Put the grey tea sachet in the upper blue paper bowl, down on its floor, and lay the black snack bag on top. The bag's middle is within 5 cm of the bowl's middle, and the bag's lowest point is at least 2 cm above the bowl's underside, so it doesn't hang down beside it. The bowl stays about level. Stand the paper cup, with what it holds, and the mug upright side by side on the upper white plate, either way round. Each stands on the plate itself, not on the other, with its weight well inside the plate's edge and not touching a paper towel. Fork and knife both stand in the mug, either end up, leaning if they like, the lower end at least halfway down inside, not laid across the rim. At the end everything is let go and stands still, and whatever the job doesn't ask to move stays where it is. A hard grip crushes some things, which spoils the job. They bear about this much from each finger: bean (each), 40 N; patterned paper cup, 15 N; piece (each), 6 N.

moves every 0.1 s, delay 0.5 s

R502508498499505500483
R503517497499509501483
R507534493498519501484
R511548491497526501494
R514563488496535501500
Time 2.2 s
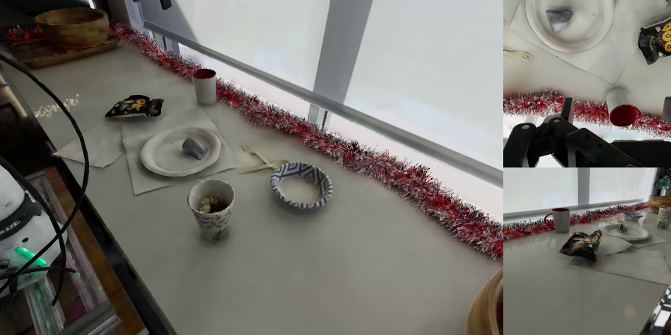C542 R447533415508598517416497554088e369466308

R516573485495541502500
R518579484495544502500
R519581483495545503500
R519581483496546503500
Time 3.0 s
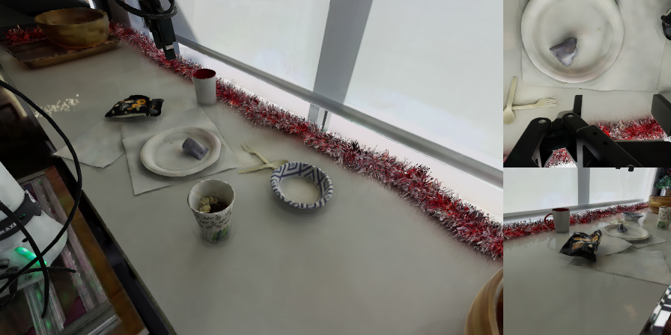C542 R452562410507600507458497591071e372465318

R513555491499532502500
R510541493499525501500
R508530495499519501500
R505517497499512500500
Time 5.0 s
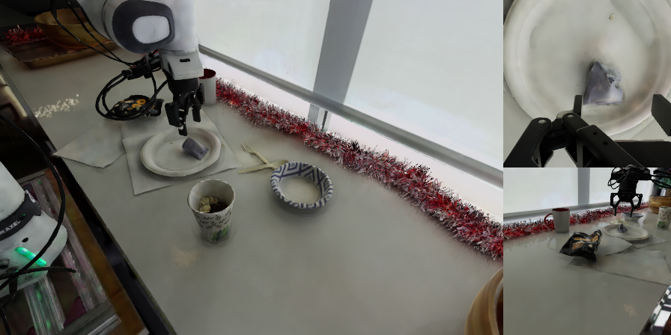C542 R461603402500600500536500593071e394464337

R500532502
R501526502
R502517502
R503511501
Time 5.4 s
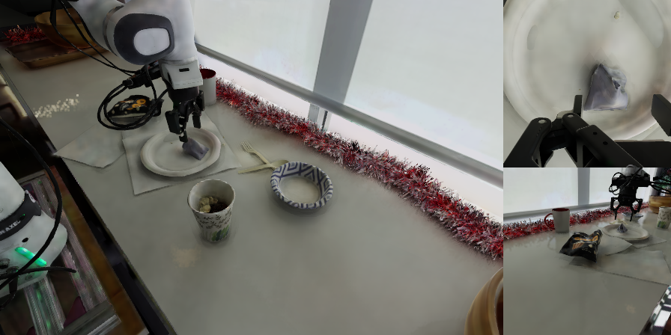C542 R460611401501600500536500593071e399466340

R504506501
R504503501
R504503501
R504503501
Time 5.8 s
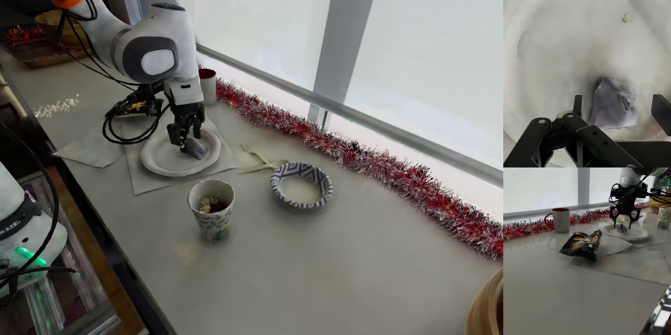C542 R459618401500600500536500593071e405468343

R503503501
R502503500
R501502501
hold
hold
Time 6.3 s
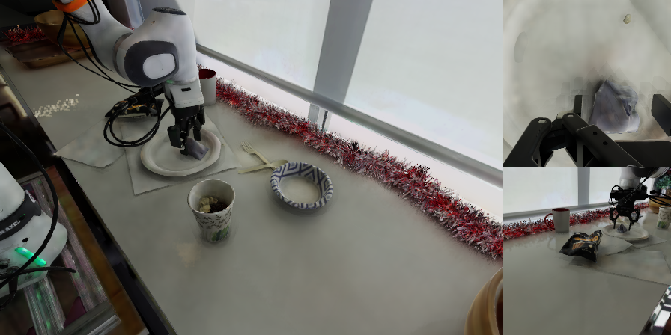C542 R459619401500600500536500593071e406468344

hold
hold
hold
hold
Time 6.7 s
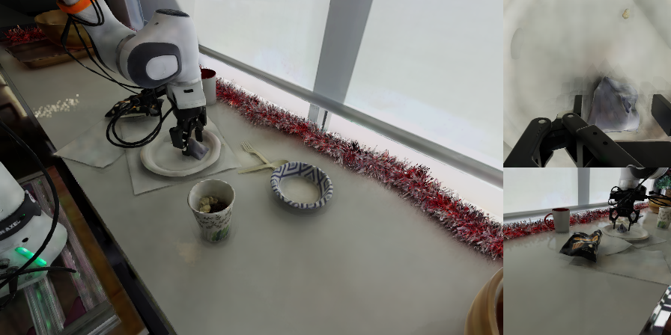C542 R461620401500600500537500593071e407469344

hold
hold
hold
R499499499500500500460
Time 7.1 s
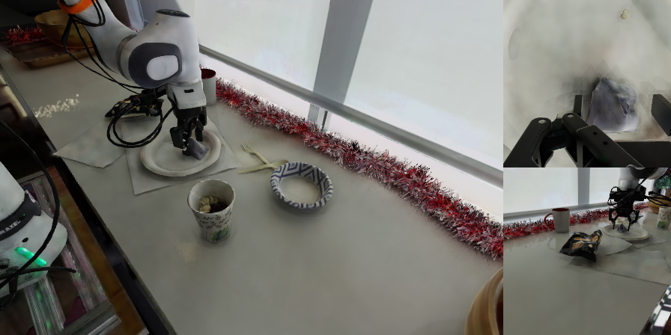C542 R460620402500600500536500593071e408469345

R499499499500500500460
R499499499500500500460
R499499499500500500460
R499499499500500500460
R499499499500500500460
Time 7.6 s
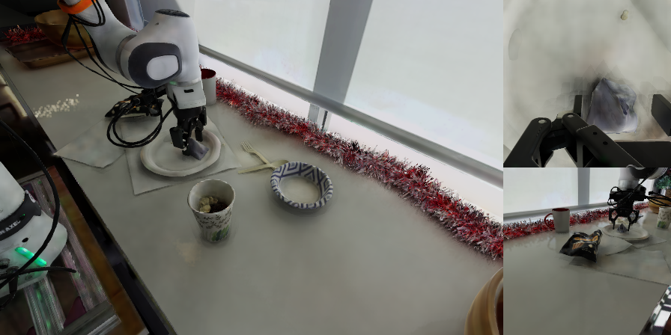C542 R460620402500600500536500593070e408469345

R499499499500500500460
R499499499500500500460
hold
hold
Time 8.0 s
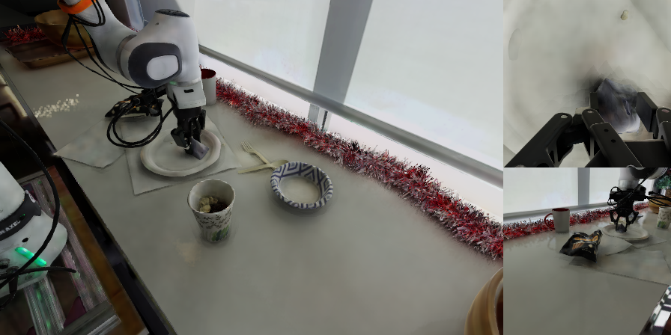C542 R460620402500600500536500593043e408469345

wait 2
R499489499
R499479499
R504461496
R508447495
R529451484
R549460474
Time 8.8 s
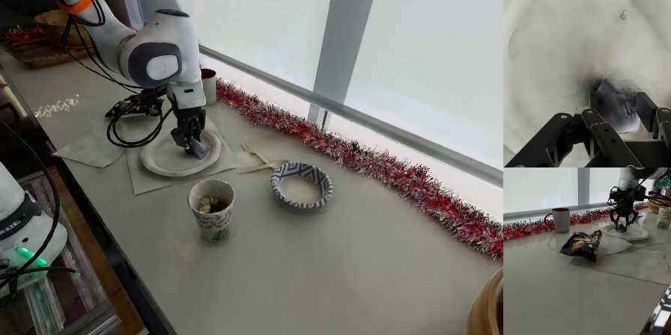C542 R460620402500600500536500593043e407468344

R567478463
R577494457
R581504457501499503490
R583510459500498503490
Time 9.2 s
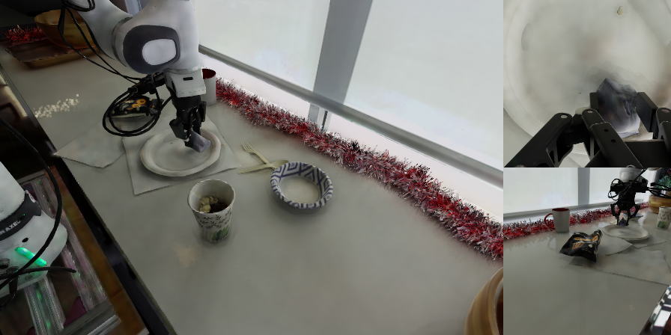C542 R462610400500600499537501593043e401466340

R585513462500498503490
R586515463500498503490
R586515463500497503490
R585515463500497503490
